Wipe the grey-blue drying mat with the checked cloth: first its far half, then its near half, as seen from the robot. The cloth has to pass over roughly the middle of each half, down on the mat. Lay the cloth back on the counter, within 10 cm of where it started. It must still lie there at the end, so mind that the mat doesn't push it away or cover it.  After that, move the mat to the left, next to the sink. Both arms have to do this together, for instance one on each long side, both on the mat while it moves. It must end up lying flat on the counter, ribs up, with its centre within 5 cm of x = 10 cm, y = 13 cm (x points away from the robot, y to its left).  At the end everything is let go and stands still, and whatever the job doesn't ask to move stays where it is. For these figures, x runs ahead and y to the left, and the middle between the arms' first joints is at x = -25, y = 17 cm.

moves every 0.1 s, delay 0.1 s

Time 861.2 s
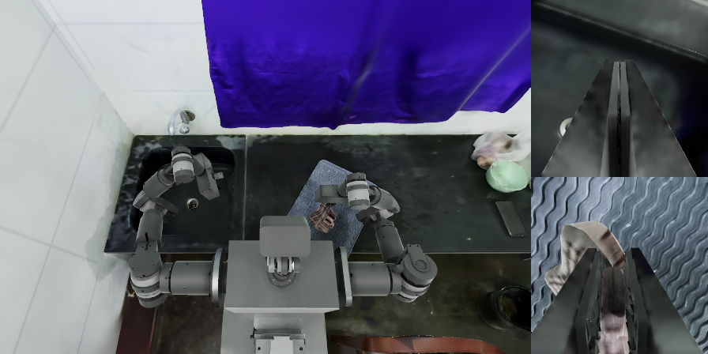C563 R571778361494599513600507495008e619752347 L457773378524597506530499404000e395745353

R501498502
R500498502
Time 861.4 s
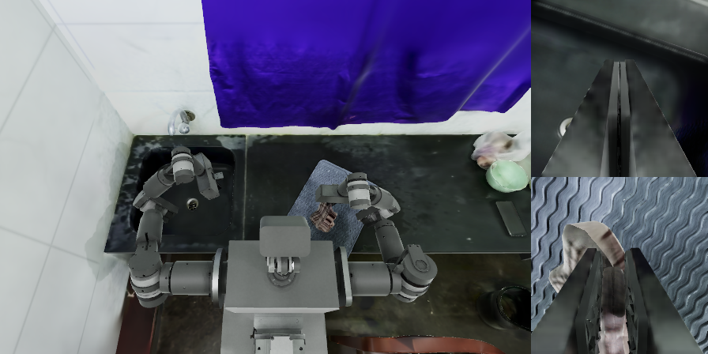C563 R571778362493599513600508495008e620752347 L457773378524597506530499404000e396745353

R500498501500499501493
hold
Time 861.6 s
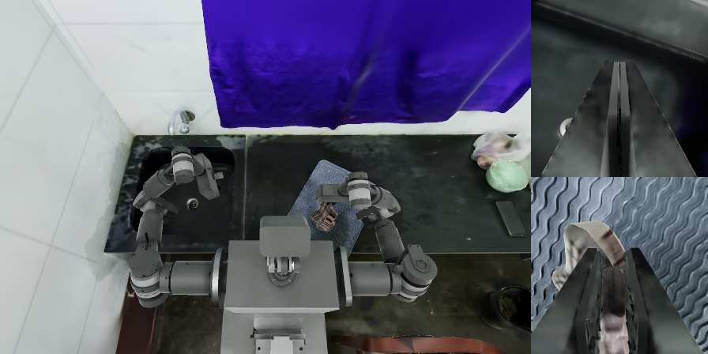C563 R571777362493599513600508496008e620752347 L457773378524597506530499404000e396745353

hold
hold
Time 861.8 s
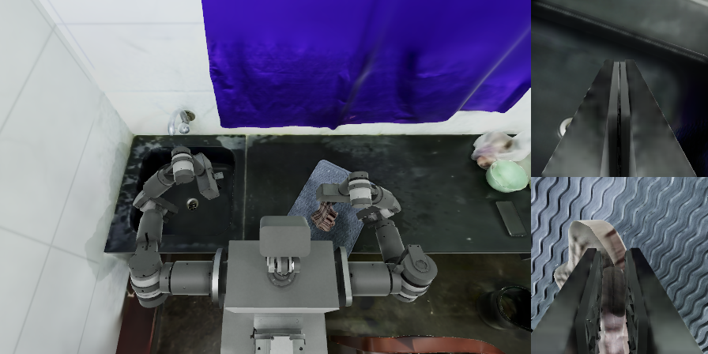C563 R571777362492599513600508496008e620752347 L457773378524597506530499404000e396745353

hold
R496500502500500501493e499500500
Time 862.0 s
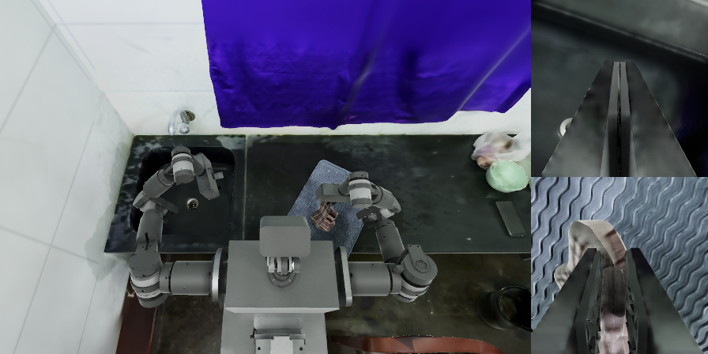C563 R571777362492599513600508496008e620752347 L457773378524597506530499404000e396745353

R484501509501501503493e495500501
R470502518503501506493e490500501
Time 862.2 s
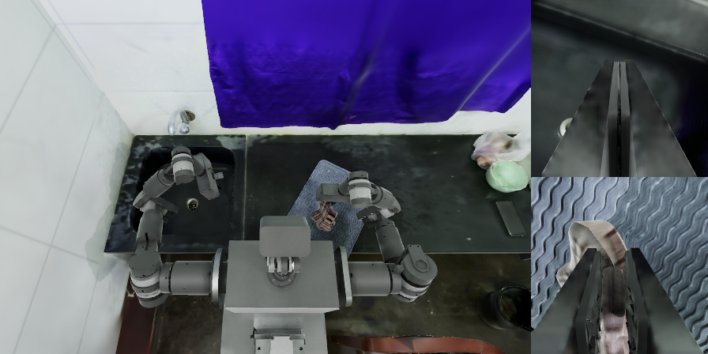C563 R570777363491599514599510496008e620752347 L457773378524597506530499404000e396745353

R457503528505501508493e485501501
R449504539507501509493e481501500
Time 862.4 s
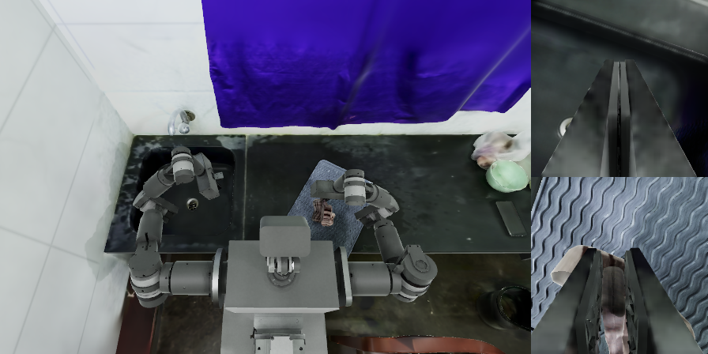C563 R562777368486598517599515495008e617752348 L457773378524597506530499404000e396745353

R445504549511500509493e478501500
R445502558515499508493e477501499
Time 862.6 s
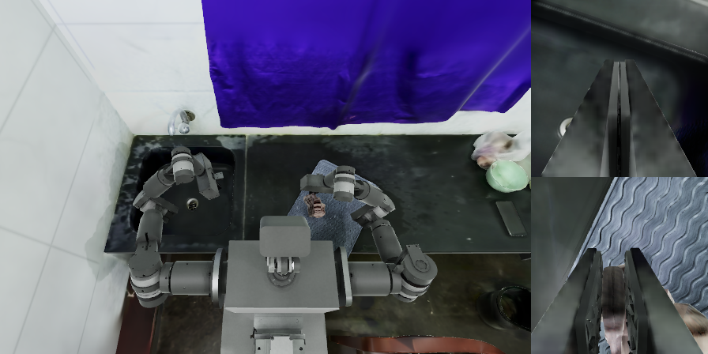C563 R548778381478594526597524497008e612752348 L457773378524597506530499404000e396745353

R448500564519498505493e475500498
R452496566522497502493e474500497
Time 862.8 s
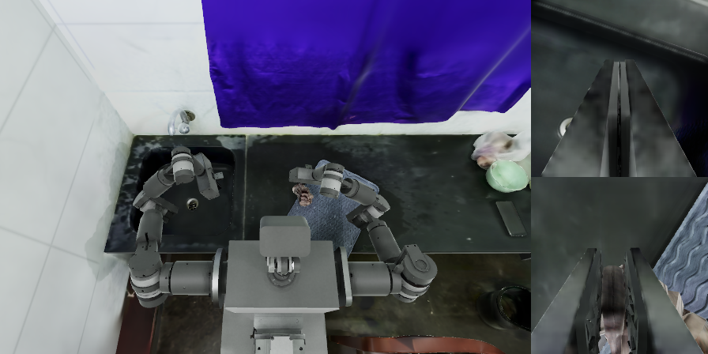C563 R537778395474589538596528502008e607752348 L457773378524597506530499404000e396745353

R457492565524495500493e474500496
R462488560526494497493e476500496
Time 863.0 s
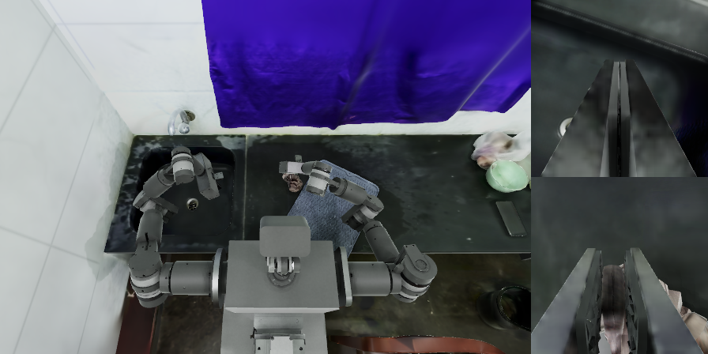C563 R530777405473583549596527508008e603752347 L457773378524597506530499404000e396745353

R467485551525493495493e478500495
R471483542523492493493e480500495
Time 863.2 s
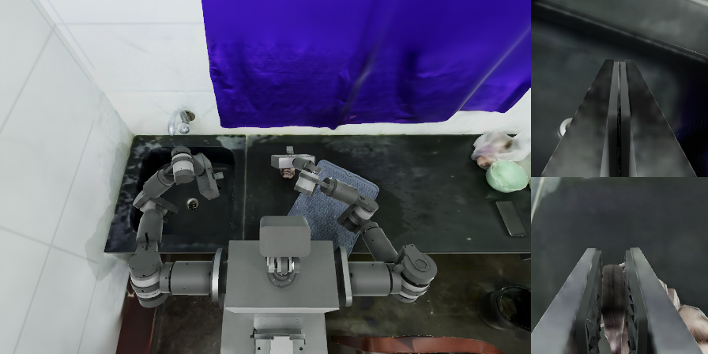C563 R523774418473573562596522517008e598752347 L457773378524597506530499404000e396745353

R475483532520493493493e483499496
R481486521515494494493e488499497
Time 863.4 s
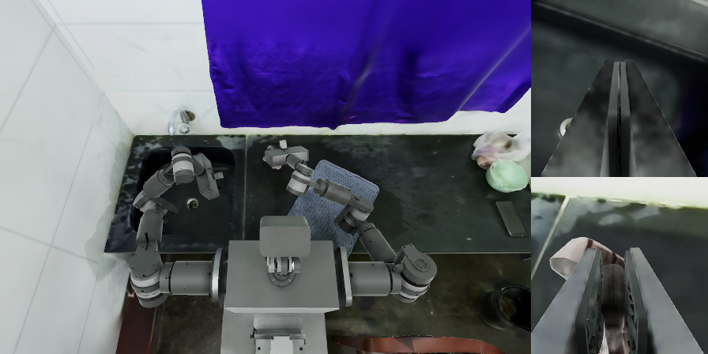C563 R517770426473564572596513525008e594752346 L457773378524597506530499404000e396745353

R489492511508496496493e493500498
R496497504503499499493e497500499
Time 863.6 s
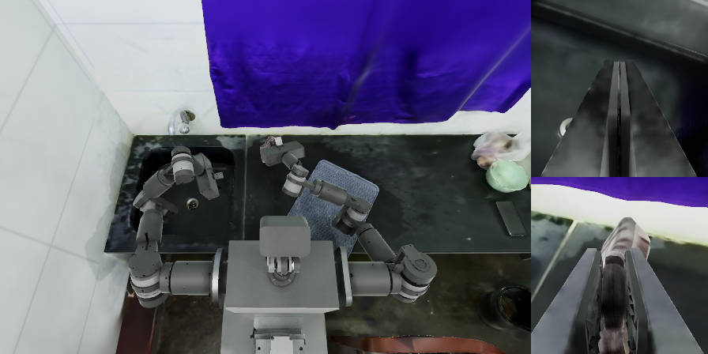C563 R514768431472558577595505530008e591752345 L457773378524597506530499404000e396745353

hold
hold
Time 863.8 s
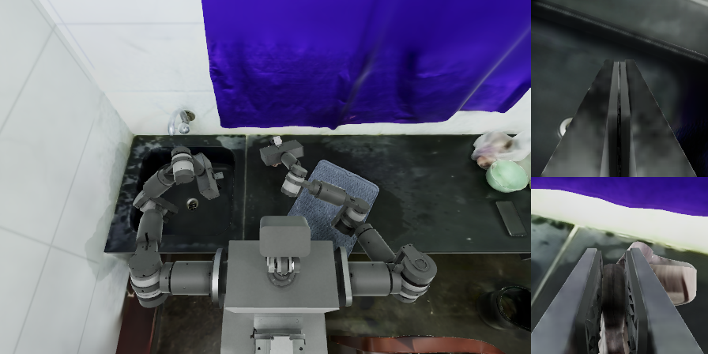C563 R513768431472557577595505530008e591752345 L457773378524597506530499404000e396745353

hold
hold
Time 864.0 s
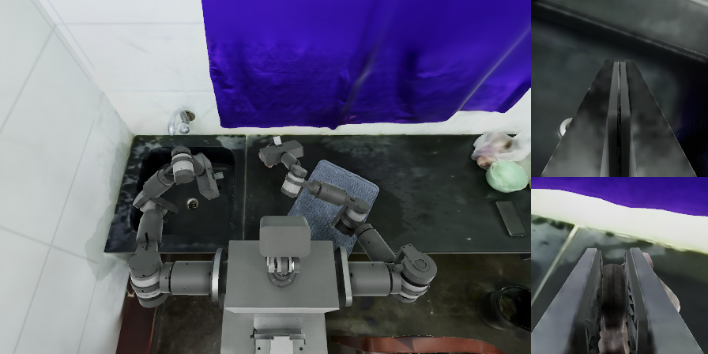C563 R513768431472557577595505530008e591752345 L457773378524597506530499404000e396745353

R514522509498501498493e507506500
R541562522494504494493e521516498
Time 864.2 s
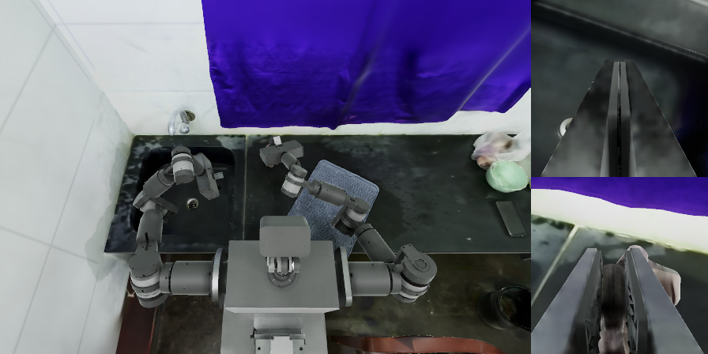C563 R514769431472557577595505530008e592752345 L457773378524597506530499404000e396745353

R550572522493505493493e523518497
R527536511496503497493e512510498
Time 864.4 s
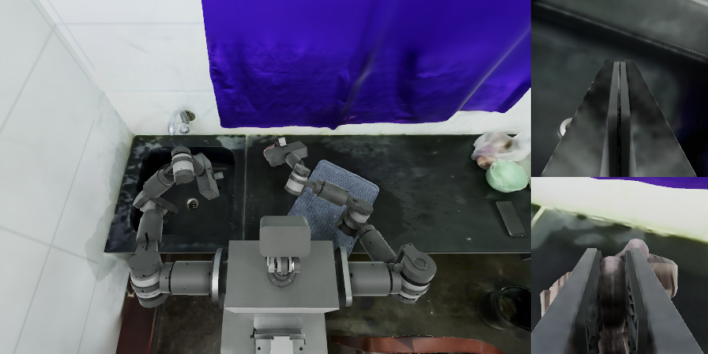C563 R523783436478562575596502527008e595755344 L457773378524597506530499404000e396745353

R507508502
hold
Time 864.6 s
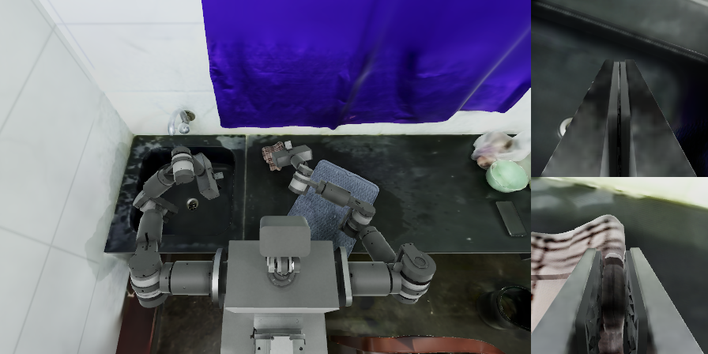C563 R528790437480565574597501525008e598757344 L457773378524597506530499404000e396745353

hold
hold
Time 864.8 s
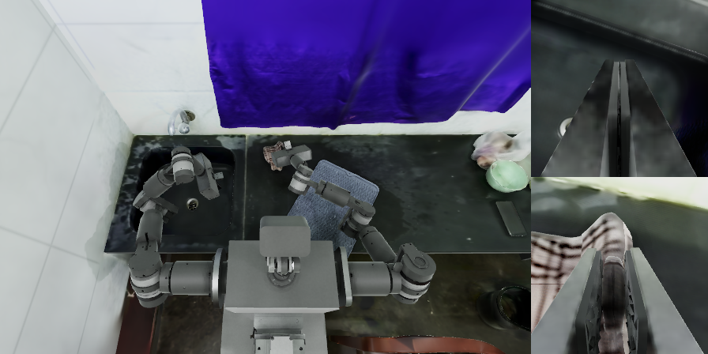C563 R528789437480565574597501525008e598757344 L457773378524597506530499404000e396745353

hold
hold
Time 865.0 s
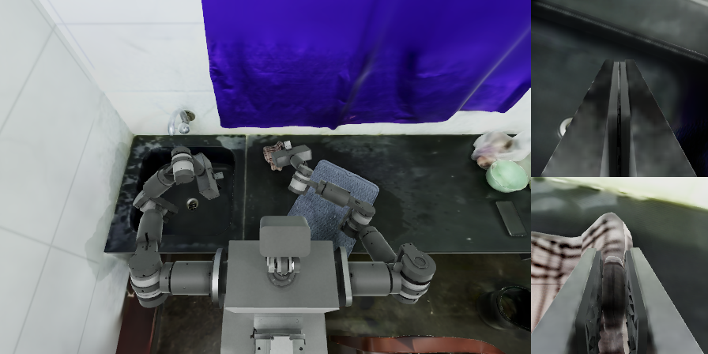C563 R527789437480565574597501525008e598757344 L457773378524597506530499404000e396745353

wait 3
R498500502e498499500
R496500507e493497500
R496500507e493497500
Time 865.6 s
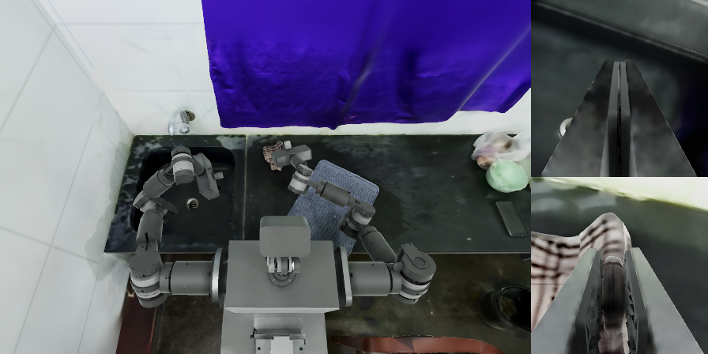C563 R527790438480564574597501525008e597757344 L457773378524597506530499404000e396745353

R497499503e497499500
hold
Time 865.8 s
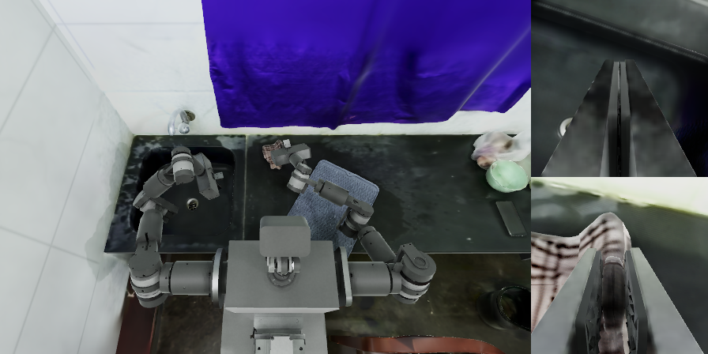C563 R527789439480564574597501525008e596757344 L457773378524597506530499404000e396745353

hold
hold
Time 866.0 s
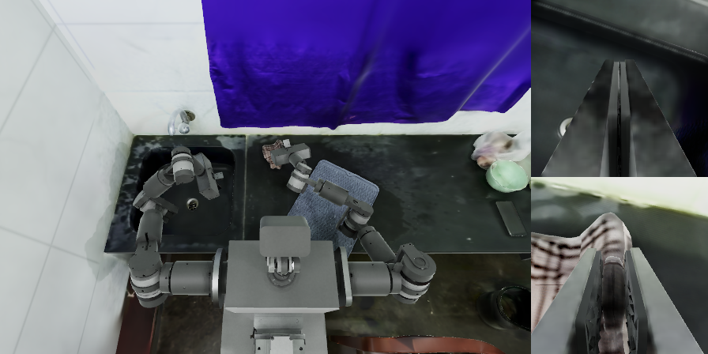C563 R527789439480564574597501525008e595756344 L457773378524597506530499404000e396745353

hold
R500500500500500500514
R500499500500500500510
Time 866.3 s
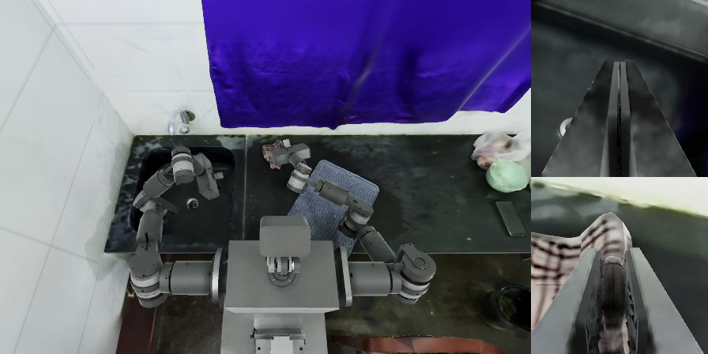C563 R527789439480564574597501525012e595756344 L457773378524597506530499404000e396745353

R500493500
R500487500
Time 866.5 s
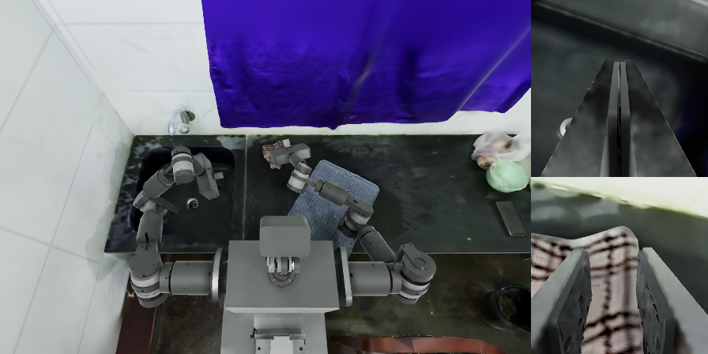C563 R527789439480564574597501525019e595756344 L457773378524597506530499404000e396745353

R501489500
R501489500500500500518
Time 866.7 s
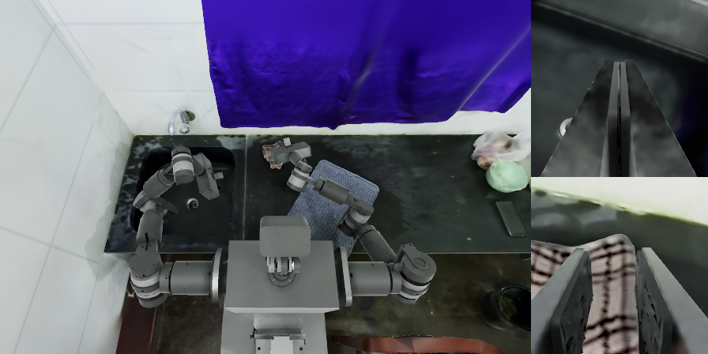C563 R527786440480564574597501525018e595755345 L457773378524597506530499404000e396745353

R502488499500500500518
R503486499500500500505
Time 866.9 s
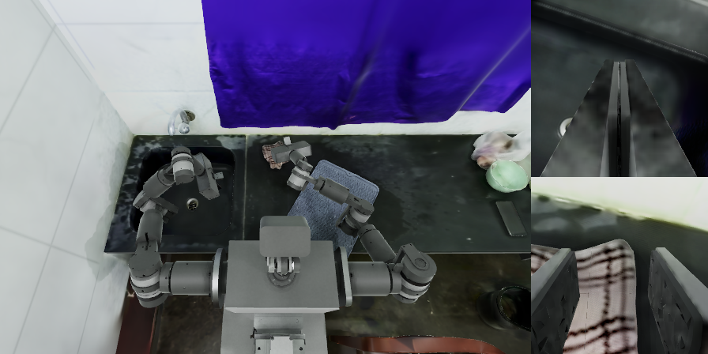C563 R527783439480564574597501525036e595754345 L457773378524597506530499404000e396745353

R502489500
R503489499
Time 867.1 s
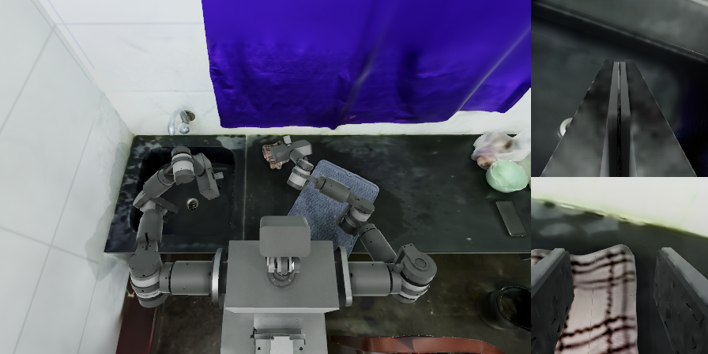C563 R527781439480564574597501526036e596753346 L457773378524597506530499404000e396745353

R504488498
R504486499
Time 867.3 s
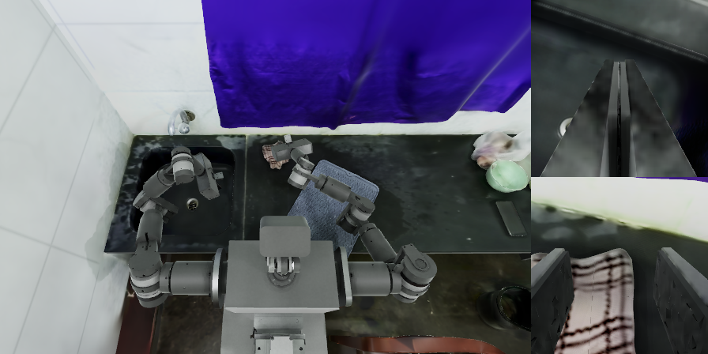C563 R527779439480564574597501526036e596752346 L457773378524597506530499404000e396745353

R503489499
R504490499
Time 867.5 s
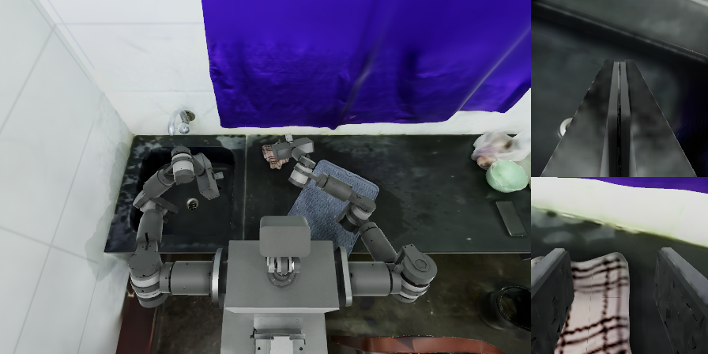C563 R528776438480564574597501526036e597751347 L457773378524597506530499404000e396745353

R506489498
R506487498e501501500
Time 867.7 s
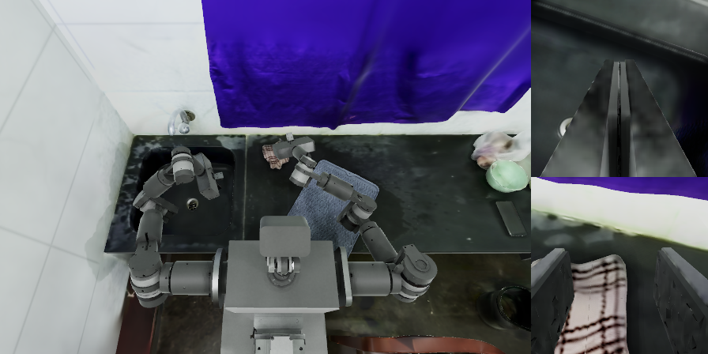C563 R529774438480564574597501526036e597750347 L457773378524597506530499404000e396745353

R505490499e499502499
R505491498
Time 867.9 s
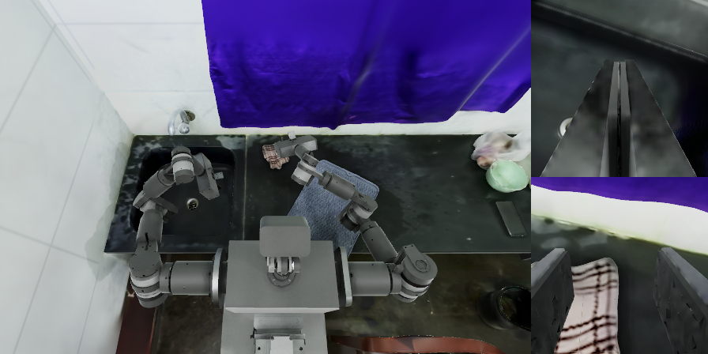C563 R531770438480564574597501525036e598750347 L457773378524597506530499404000e396745353

R506489497
R507488497
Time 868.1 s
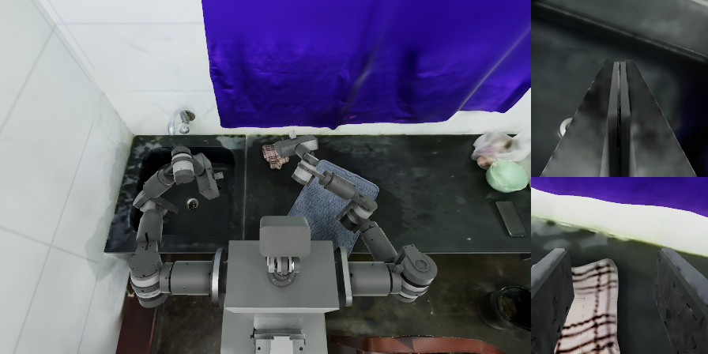C563 R531769437480564574597501526036e598750347 L457773378524597506530499404000e396745353

R506490499
R503496500
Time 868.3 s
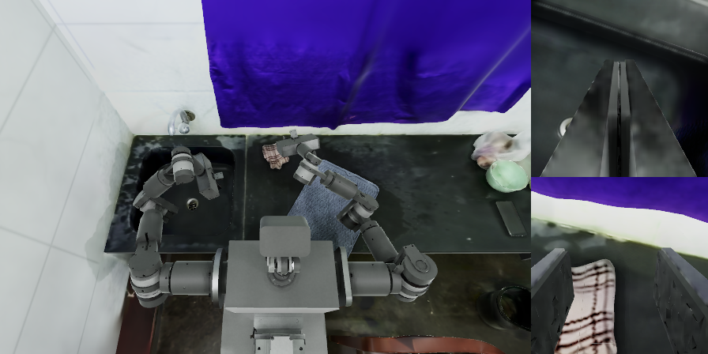C563 R533767437480564574597501526036e599749348 L457773378524597506530499404000e396745353

hold
hold
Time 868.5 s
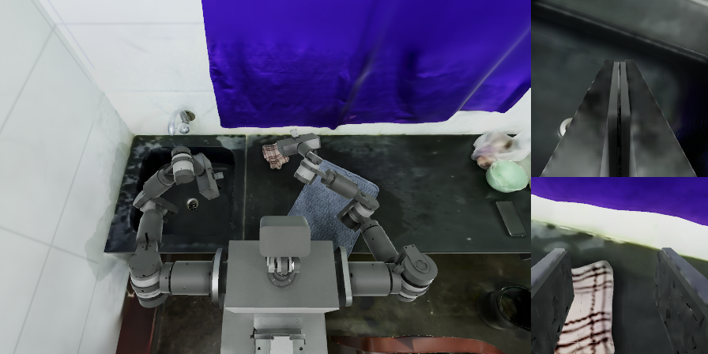C563 R533766437480564574597501526036e599749348 L457773378524597506530499404000e396745353

hold
R506505497498502502500e505503500
R522518489491506505500e516508499
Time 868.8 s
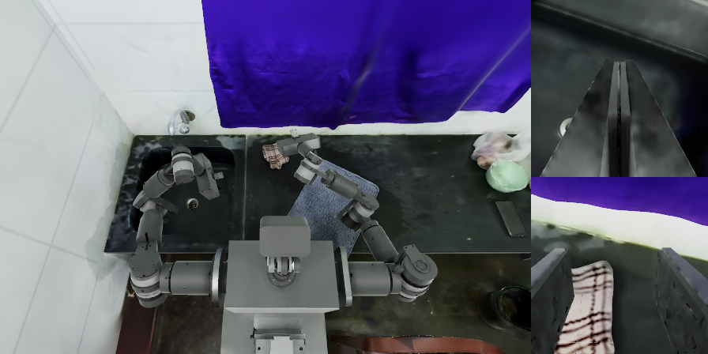C563 R533766436480564574597501525036e600749348 L457773378524597506530499404000e396745353

R543534476482511509500e530513498
R560546461475516512500e543518495
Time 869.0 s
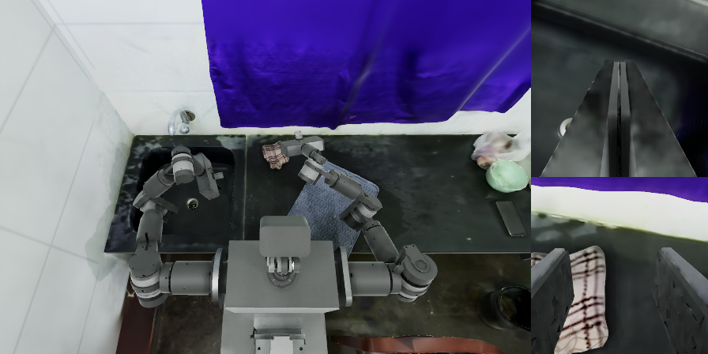C563 R542773431480572567598511516036e606752347 L457773378524597506530499404000e396745353

R573550445470520512500e553520490
R581547429468521510500e559520484
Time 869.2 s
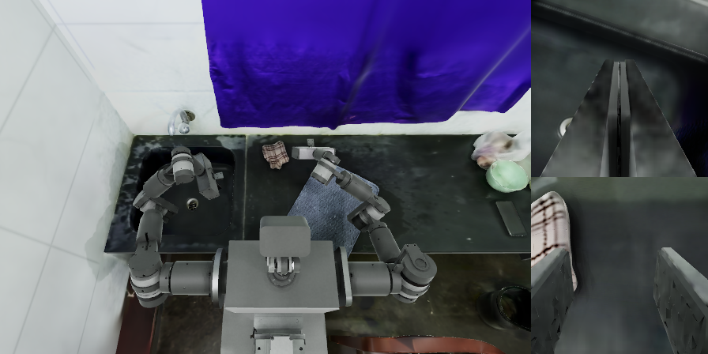C563 R553781423481580556598521503036e614755346 L457773378524597506530499404000e396745353

R586540416469521506500e562519477
R587531409471520501500e562516471
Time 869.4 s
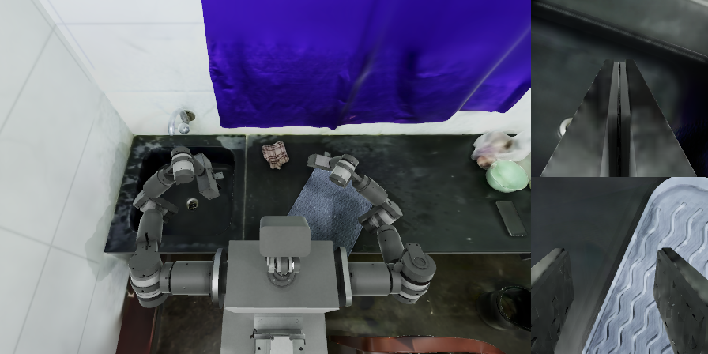C563 R574792402483592534594526477036e629760341 L457773378524597506530499404000e396745353

R585521407475517497500e557511467
R579512412479514493500e551507466
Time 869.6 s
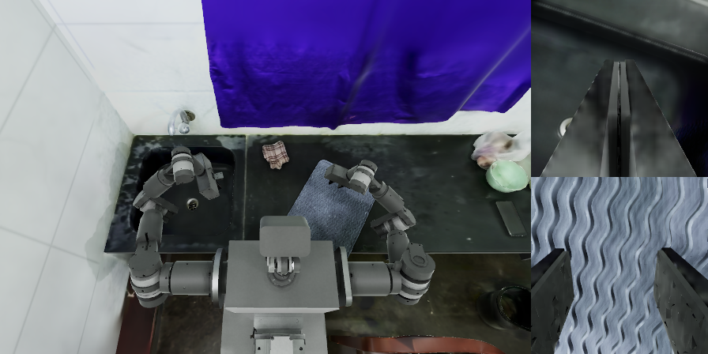C563 R588796387486597522591521464036e639762336 L457773378524597506530499404000e396745353

R568506424484512491500e542502469
R552502443489508492500e531500475
